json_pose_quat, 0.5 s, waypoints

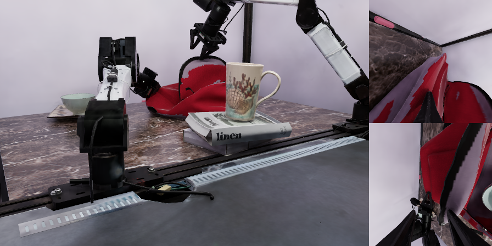R 486 -112 220, 60 13 -79, -77 -16 -62, 60. L 590 -4 81, 34 -87 -36, -21 -44 87, 0. Camera -552 563 269, 83 -49 -25, -51 -86 -1
{"right": {"position": [0.486, -0.112, 0.220], "rotation": [0.255, -0.733, 0.597, -0.203], "gripper": 0.060}, "left": {"position": [0.590, -0.004, 0.081], "rotation": [0.529, 0.824, 0.003, 0.205], "gripper": 0.000}}

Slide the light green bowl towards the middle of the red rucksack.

{"right": {"position": [0.440, -0.124, 0.226], "rotation": [0.220, -0.739, 0.613, -0.172], "gripper": 0.055}, "left": {"position": [0.589, -0.004, 0.078], "rotation": [0.527, 0.825, 0.004, 0.204]}}
